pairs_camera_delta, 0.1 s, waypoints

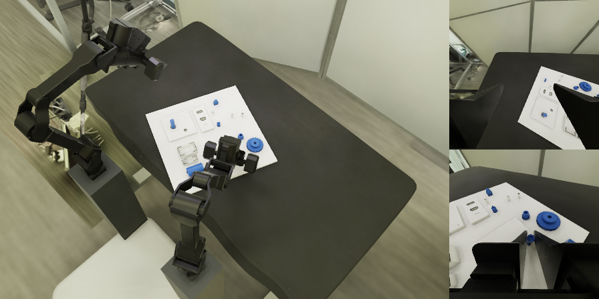R 39 0 1307, 26 -37 89, 94 29 -16, 9. L -229 -299 1204, 53 -18 83, 73 59 -34, 86. Camera 1178, 0 -51 -86

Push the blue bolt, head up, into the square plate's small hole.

R: position x=-8 y=-10 z=-10 rotation rx=-0.5 ry=-0.7 rz=-0.7 grip=-9 | L: position x=+0 y=+0 z=+0
